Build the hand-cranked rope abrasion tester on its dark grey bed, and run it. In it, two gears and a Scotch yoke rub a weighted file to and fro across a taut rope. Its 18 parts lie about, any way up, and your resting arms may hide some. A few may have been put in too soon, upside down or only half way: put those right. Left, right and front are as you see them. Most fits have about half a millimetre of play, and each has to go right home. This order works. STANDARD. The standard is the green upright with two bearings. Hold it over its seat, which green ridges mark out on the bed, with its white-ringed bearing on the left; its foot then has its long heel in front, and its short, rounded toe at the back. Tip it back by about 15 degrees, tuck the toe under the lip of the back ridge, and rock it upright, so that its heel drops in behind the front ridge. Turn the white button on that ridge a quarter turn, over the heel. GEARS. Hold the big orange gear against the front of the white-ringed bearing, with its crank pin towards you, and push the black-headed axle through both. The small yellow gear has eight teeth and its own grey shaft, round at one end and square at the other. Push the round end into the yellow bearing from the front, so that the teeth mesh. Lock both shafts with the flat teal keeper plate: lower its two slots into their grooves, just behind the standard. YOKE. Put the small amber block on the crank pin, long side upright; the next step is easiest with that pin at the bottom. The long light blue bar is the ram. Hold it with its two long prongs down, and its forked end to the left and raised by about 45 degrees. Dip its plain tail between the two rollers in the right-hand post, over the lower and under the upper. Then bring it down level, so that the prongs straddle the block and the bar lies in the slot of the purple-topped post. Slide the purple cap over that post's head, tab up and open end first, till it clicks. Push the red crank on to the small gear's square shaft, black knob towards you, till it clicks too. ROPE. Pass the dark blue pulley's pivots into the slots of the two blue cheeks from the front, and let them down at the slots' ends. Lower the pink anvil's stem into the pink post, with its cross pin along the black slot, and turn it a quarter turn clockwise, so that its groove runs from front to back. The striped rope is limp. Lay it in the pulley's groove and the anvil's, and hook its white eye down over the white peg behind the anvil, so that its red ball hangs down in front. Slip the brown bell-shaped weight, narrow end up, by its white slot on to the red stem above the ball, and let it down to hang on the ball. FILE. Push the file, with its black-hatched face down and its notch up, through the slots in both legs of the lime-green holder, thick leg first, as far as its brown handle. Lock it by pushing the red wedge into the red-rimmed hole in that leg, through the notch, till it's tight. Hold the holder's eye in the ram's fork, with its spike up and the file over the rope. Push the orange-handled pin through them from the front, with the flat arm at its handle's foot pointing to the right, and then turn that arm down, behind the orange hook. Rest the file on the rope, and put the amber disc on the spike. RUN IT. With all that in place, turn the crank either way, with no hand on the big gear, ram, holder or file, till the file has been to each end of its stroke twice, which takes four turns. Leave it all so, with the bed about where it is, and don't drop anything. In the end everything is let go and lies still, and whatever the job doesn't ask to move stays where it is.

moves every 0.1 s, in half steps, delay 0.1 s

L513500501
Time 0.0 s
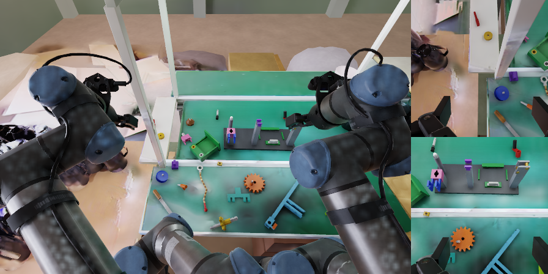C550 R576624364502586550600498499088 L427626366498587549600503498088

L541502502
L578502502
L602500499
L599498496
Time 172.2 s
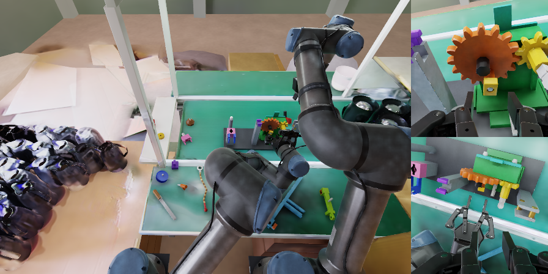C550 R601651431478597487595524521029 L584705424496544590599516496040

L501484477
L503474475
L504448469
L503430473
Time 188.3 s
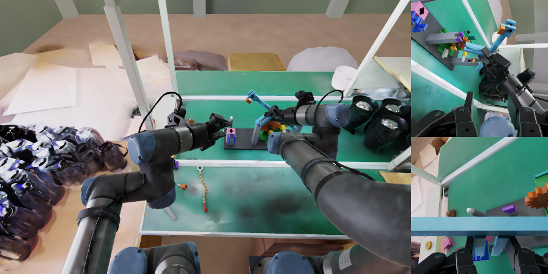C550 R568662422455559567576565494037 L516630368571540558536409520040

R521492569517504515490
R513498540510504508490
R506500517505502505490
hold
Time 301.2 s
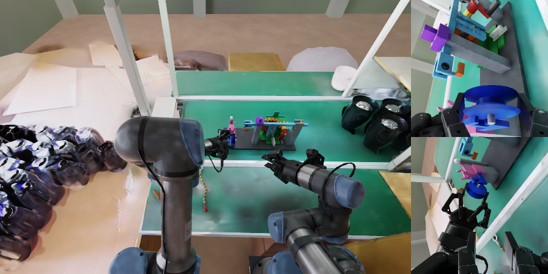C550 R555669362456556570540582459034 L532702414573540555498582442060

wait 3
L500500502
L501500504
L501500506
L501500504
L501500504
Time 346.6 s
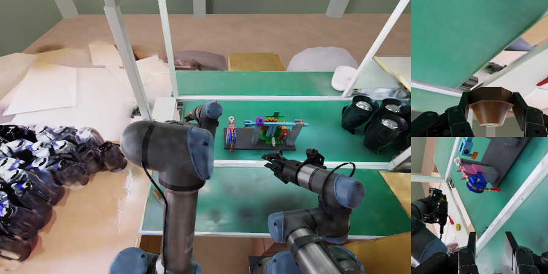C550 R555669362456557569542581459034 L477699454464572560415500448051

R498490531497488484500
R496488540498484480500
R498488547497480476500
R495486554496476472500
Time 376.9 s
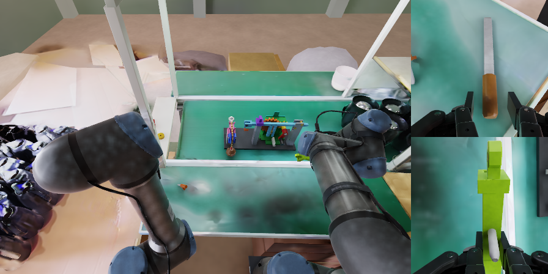C550 R613685371489597521508479598019 L439727355543575449424499435040

L507508494500500500460
L502504498500500500460
L500502500500500500461
L500502500500500500478
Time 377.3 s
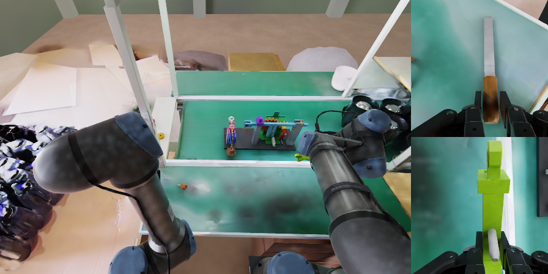C550 R613685371489597521508479598019 L439728354543575449424499435018

L500500500500500500482
L500500500500500500482
L500500500500500500482
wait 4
L500484500
L500468500
L500454500
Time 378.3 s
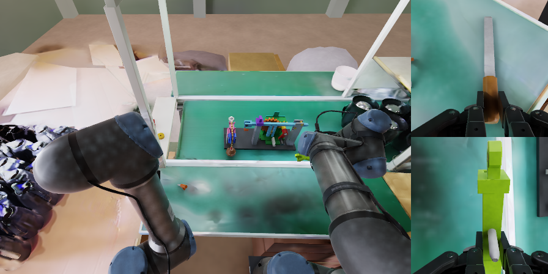C550 R613685371489597521508479598019 L439726354543575449424499435018

L500454502
L500470502
L498486502
hold
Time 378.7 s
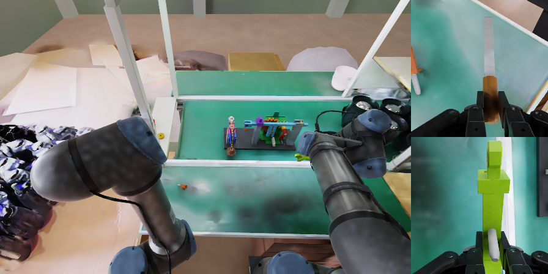C550 R613685371489597521508479598019 L439720354543575449424499435018

hold
L509490492502502502490
L533470471508504500490
L565448437515506501490
L588440414520508500490
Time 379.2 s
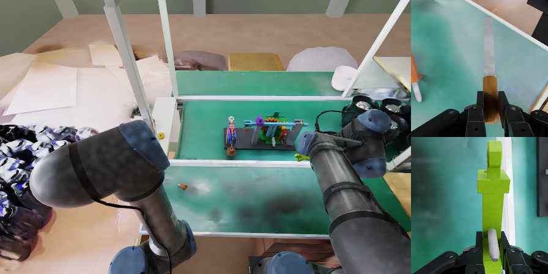C550 R613685371489597521508479598019 L444716349542577452423502436018

L592448403520508500490
L582466411520508498490
L556484437514506499490
L526494470506502501490
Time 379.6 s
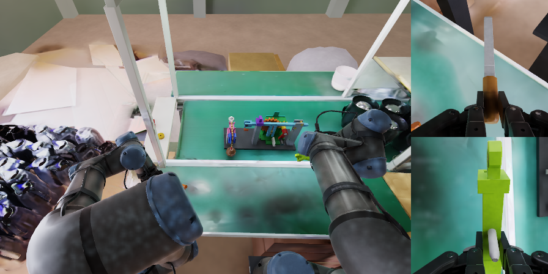C550 R613685371489597521508479598019 L459709334540582460420510440018

L507498492
hold
hold
hold
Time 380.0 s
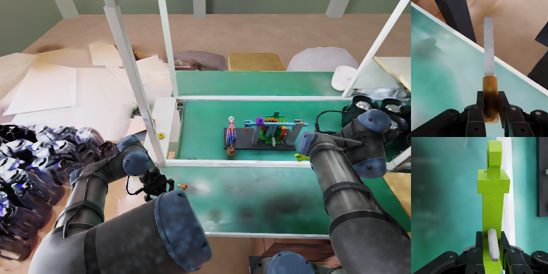C550 R613685371489597521508479598019 L460708333539582459420509441018

L504494501498502500490
L517480505492508502490
L535458509484514503490
L555438511477522509490
L571422510472526514490
L589412504469530519490
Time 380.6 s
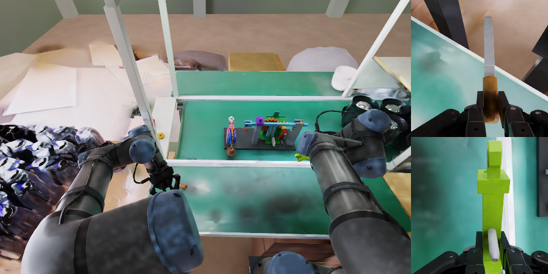C550 R613685371489597521508479598019 L468699335530578446414499450018

L596408498468532523490
L602408489471534527490
L598414481475534528490
L589426475481530526490
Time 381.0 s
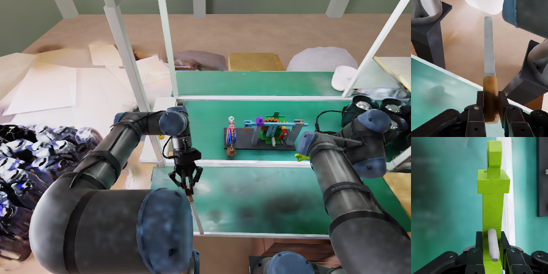C550 R613685371489597521508479598019 L486682333506569428407477470018

L571442477486522521490
L546464484493514514490
L521484492497506505490
L505498497
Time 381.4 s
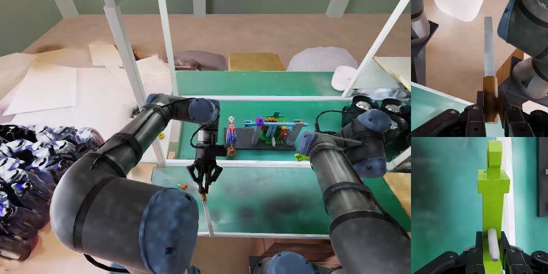C550 R613685371489597521508479598019 L496674330491565424407466482018

hold
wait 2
L500500518502500500490
L500502569510502500490
L501502641520504498490
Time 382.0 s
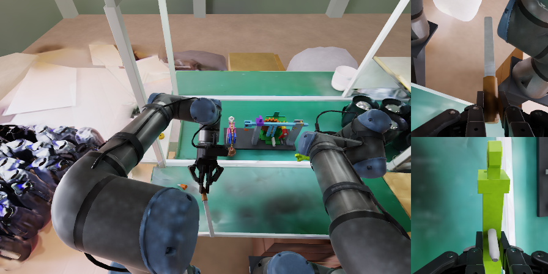C550 R613685371489597521508479598019 L496674337491567427407467482018

L497506701528506498490
L490510735532508497490
L483514743533508499490
L480516725531508500490
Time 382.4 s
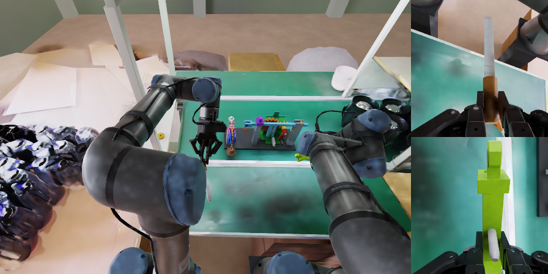C550 R613685371489597521508479598019 L494676378489580442406472480018

L479514684527504501490
L482510620516504501490
L489506555508500500490
L497502515
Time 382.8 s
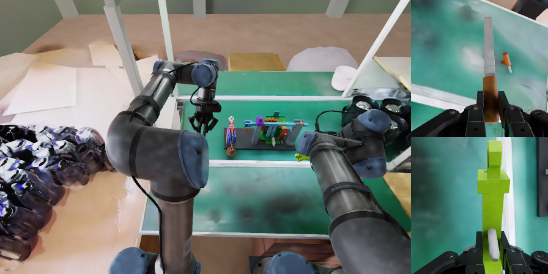C550 R613685371489597521508479598019 L492677398488586450406474479018

hold
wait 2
R492500502502498498490
R475498505503490495490
R445496510504478491490
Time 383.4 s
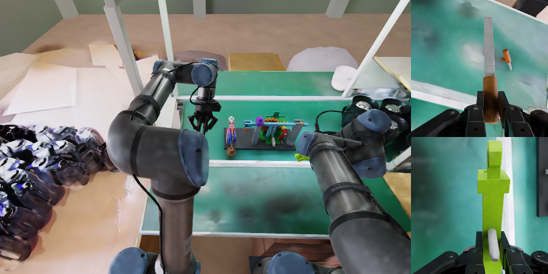C550 R612685372490597522506478597019 L492678398488586450406474479018

R415494512506464489490
R390494511507454484490
R371496507510446481490
R359496499514440481490
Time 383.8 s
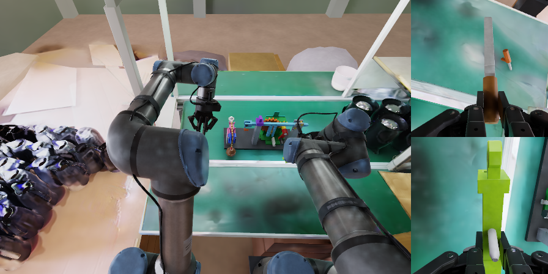C550 R594683373493597524479475595019 L492677398488586450406474479018

R349498491516432480490
R345498481518428480490
R343502472522426479490
R347506463525424481490
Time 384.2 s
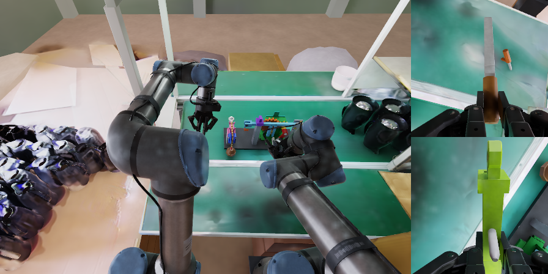C550 R567683371493594532438471573019 L492677398488586450406474479018

R354508455525424481490
R363510451525426483490
R374512447526430486490
R387516446526432488490
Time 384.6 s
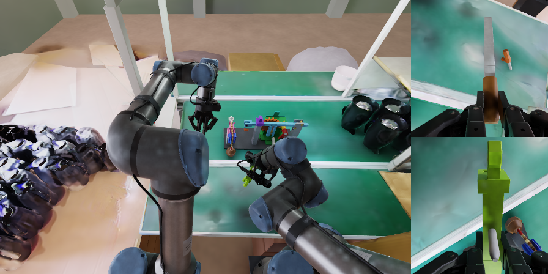C550 R541685362486589542410470532019 L492677398488586450406474479018

R399516448525438491490
R412516451523444493490
R425514456520454496490
R441514463516462497490
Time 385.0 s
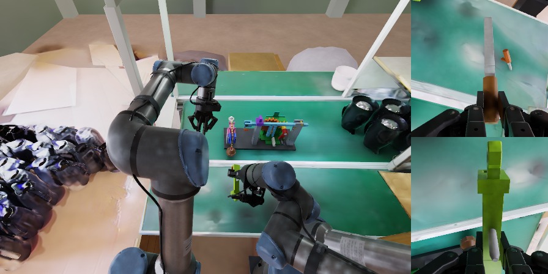C550 R523688353472583548404473491019 L492677398488586450406474479018

R457510472512472498490
R474508483508482498490
R488504492504492499490
R498502498
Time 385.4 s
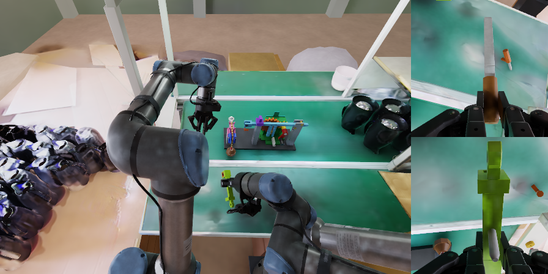C550 R519689350468581549405475480019 L492677398488586450406474479018

hold
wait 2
R476500503
R422498506
R368498505
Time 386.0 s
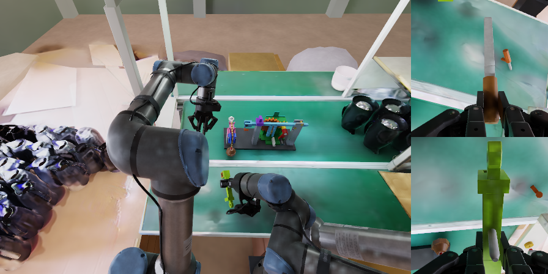C550 R511689351468581549405475479019 L492677398488586450406474479018

R373500500
R430502496
R479500498
hold
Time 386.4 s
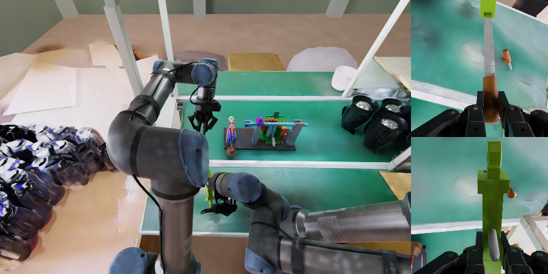C550 R499689350468581549405475479019 L492677398488586450406474479018

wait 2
L500500498
L501500496
L501500496
L503502493
L503502493
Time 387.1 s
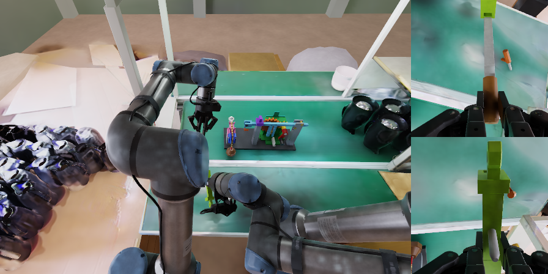C550 R499689350468581549405475479019 L492677398488586451406474479018

L503502493
L501502496
L501504494
L501504494
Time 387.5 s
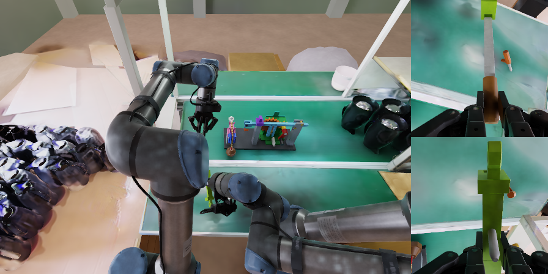C550 R499689350468581549405475479019 L492678397488586451406474479018

L503504493
L503502493
L502502491
L501502494
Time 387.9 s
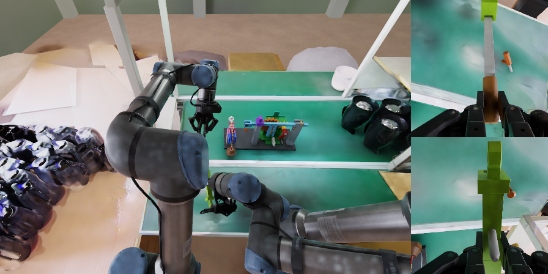C550 R499689350468581549405475479019 L492678396488586451406474479018

L501502496
L501502496
L501502494
L501504494
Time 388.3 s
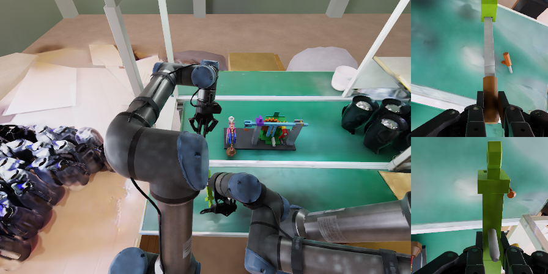C550 R499689350468581549405475479019 L492678395488586451406474479018

L503504493
L503504493
L501502494
hold
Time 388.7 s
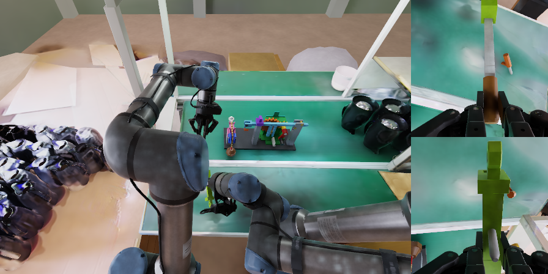C550 R499689350468581549405475479019 L492678394488586451406474479018

hold
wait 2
L502504489
L504508479
L504510471
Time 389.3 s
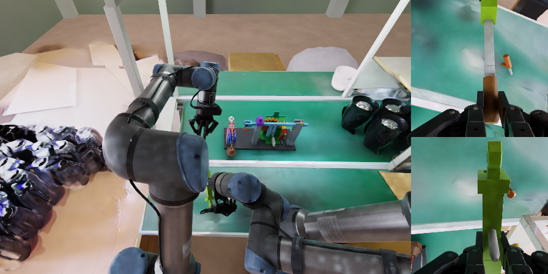C550 R499689350468581549405475479019 L492679393488586450406474479018

L504508471
L504508473
L506510472
L504510471500502500490
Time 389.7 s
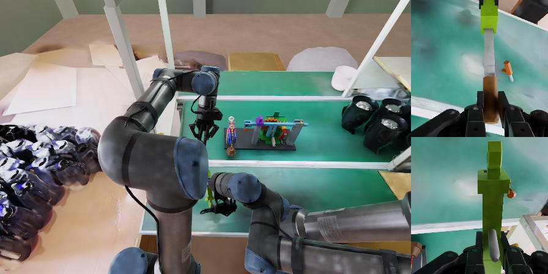C550 R499689350468581549405475479019 L493681387488586450406474479018

L504510471
L504508471
L504510471
L504510471
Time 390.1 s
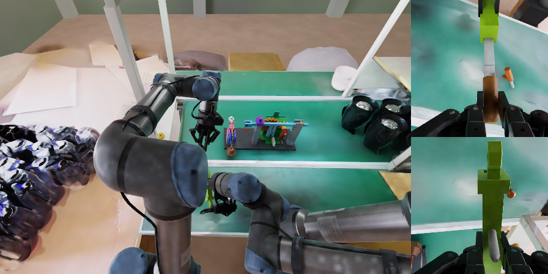C550 R499689350468581549405475479019 L494683381487586451406474480018

L504510473
L505506483
L503504483
L503506483
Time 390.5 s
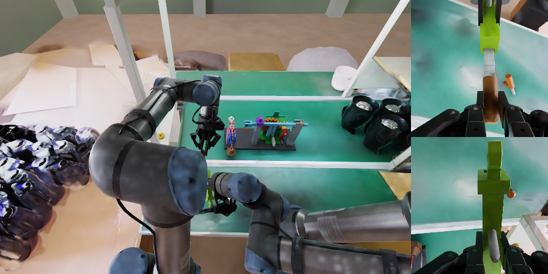C550 R499689350468581549405475479019 L494684378487586451406474479018

L502506479
L503506483
L503504483
L503506485
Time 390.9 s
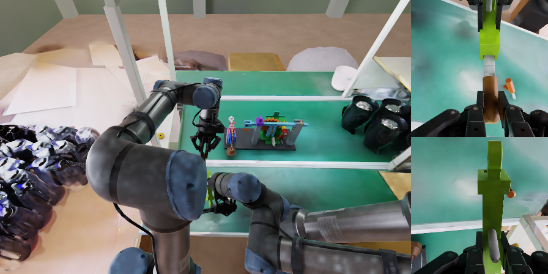C550 R499689350468581549405475479019 L495685375487586451406474480018

L503504485
L501504487
L501504487
L502504489
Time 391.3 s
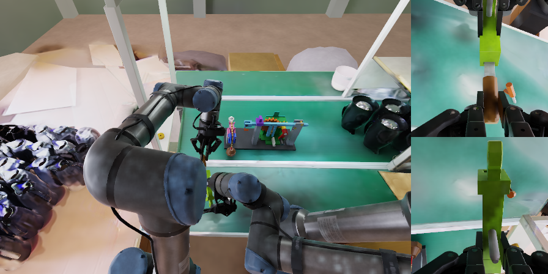C550 R499689350468581549405475479019 L495685373487586451406474479018

L502504491
L502504491
L502502491
L501502494
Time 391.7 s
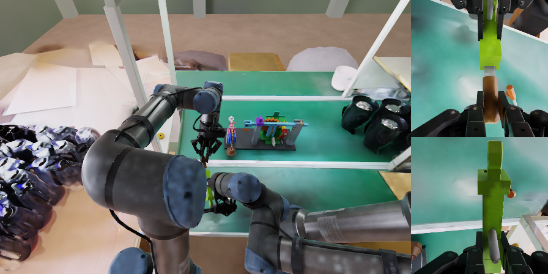C550 R499689350468581549405475479019 L495686371487586451406474480018

L501502494
L501502496
L501502494
L501502496
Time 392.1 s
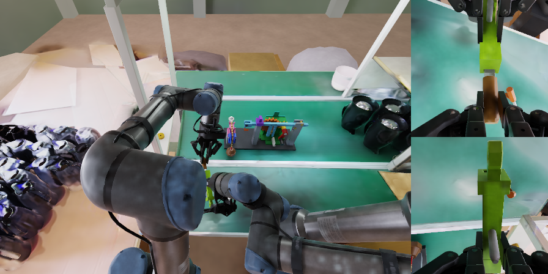C550 R499689350468581549405475479019 L495686370487586451406474480018

L501502494
L501502494
L501502494
L501502494
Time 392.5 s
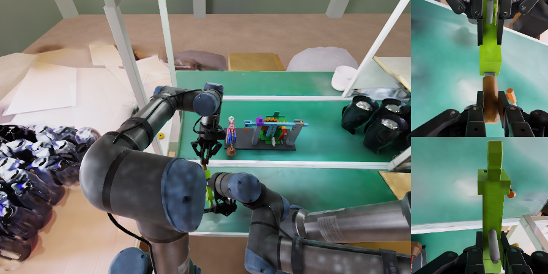C550 R499689350468581549405475479019 L495687369487586451406474479018

L501502494
L501502494
L501502496
L501502496
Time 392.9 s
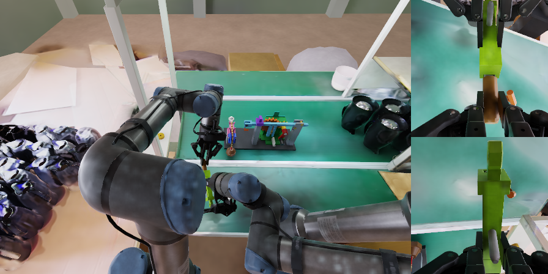C550 R499689350468581549405475479019 L496687368487586451406474479018

hold
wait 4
L502502498
L501502496
L501502494
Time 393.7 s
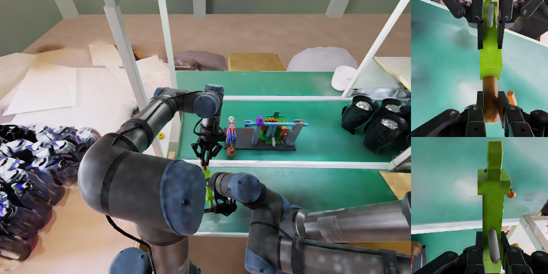C550 R499689350468581549405475479019 L496687368487586451406474480018

L501502494
L500500500
hold
L498500502
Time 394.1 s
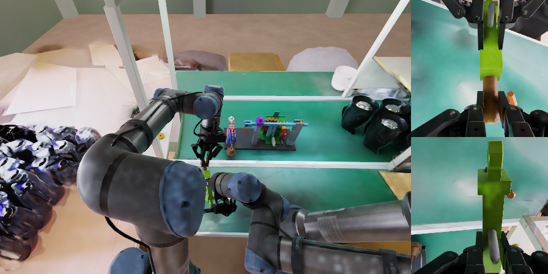C550 R499689350468581549405475479019 L496687368487586451406474479018

hold
L500502500
L500502498
L501502496
L501502494
L500502492
L500500500
